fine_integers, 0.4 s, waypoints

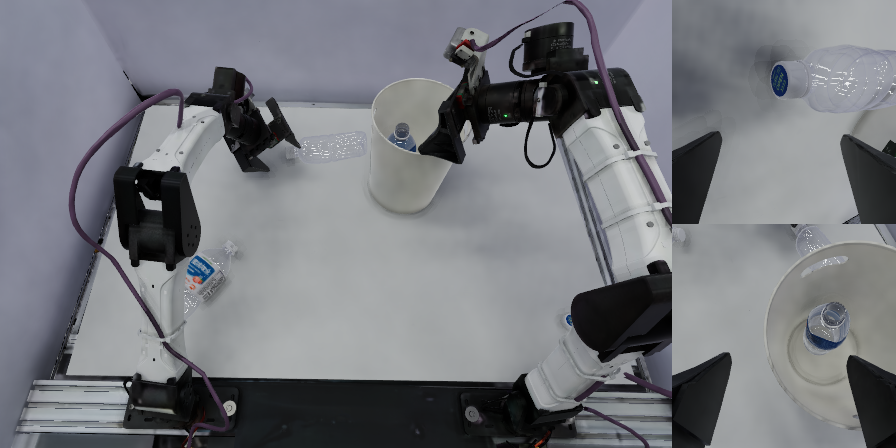R 424 -132 300, 36 78 -51, 90 -43 -2, 93. L 541 169 67, 39 -39 -83, 33 -78 52, 93. Camera -27 29 799, 47 0 -88, 2 -100 1
42381,-13170,30008,-19909,-12399,-11163,9257,54114,16867,6718,25456,5933,4088,9255

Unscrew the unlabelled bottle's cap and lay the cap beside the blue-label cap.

42386,-13185,29995,-19911,-12398,-11161,9320,54586,15612,7605,25738,119,5415,9299
